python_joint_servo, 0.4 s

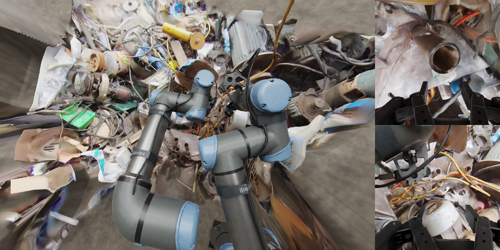R joints -60 -98 -77 -76 85 -32, 623 -31 392, 31 7 -95, 83 -50 23, 61. L joints -87 -115 -85 -72 98 115, 644 149 149, -4 14 -99, -92 38 9, 53. Camera 348 85 1009, 21 6 -98, 26 -96 -1
right.servo_j([-1.051, -1.718, -1.347, -1.335, 1.487, -0.560])
right.gripper.move(0.061)
left.servo_j([-1.524, -2.006, -1.485, -1.253, 1.715, 1.999])
left.gripper.move(0.053)

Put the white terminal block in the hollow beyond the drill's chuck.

right.gripper.move(0.062)
left.servo_j([-1.523, -1.990, -1.459, -1.295, 1.715, 2.000])
left.gripper.move(0.052)
